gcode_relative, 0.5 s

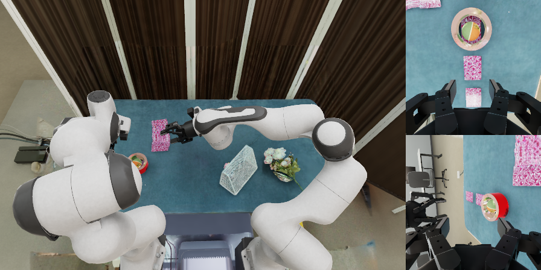R 440 180 208, -6 86 -50, 3 -50 -86, 70. L 386 416 198, -1 13 -99, -100 -6 0, 48. Camera -152 26 1131, 55 0 -83, 3 -100 3

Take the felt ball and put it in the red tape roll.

M2
